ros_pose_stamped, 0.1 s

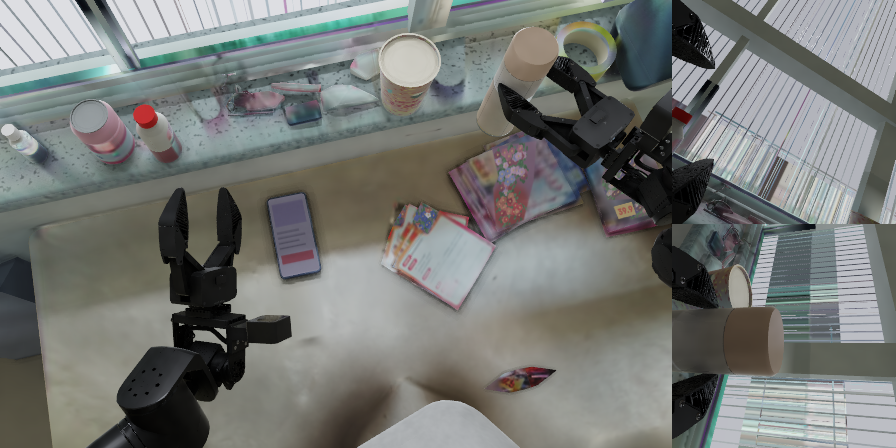R 565 -345 315, 87 47 -12, 47 -88 0, 63. L 509 124 297, 90 -22 37, 22 -50 -84, 87. Camera 190 12 1021, 29 -7 -95, -23 -97 0
right_pose: {position: {x: 0.5647, y: -0.3447, z: 0.3155}, orientation: {x: -0.727, y: -0.182, z: -0.642, w: 0.163}}
right_gripper: {position: 0.0632}
left_pose: {position: {x: 0.5088, y: 0.1235, z: 0.2971}, orientation: {x: -0.437, y: 0.355, z: -0.746, w: 0.355}}
left_gripper: {position: 0.0865}

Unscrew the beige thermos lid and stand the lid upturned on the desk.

right_pose: {position: {x: 0.5453, y: -0.3183, z: 0.3175}, orientation: {x: -0.714, y: -0.222, z: -0.635, w: 0.195}}
right_gripper: {position: 0.0496}
left_pose: {position: {x: 0.5013, y: 0.1179, z: 0.2938}, orientation: {x: -0.372, y: 0.400, z: -0.746, w: 0.381}}
left_gripper: {position: 0.0864}
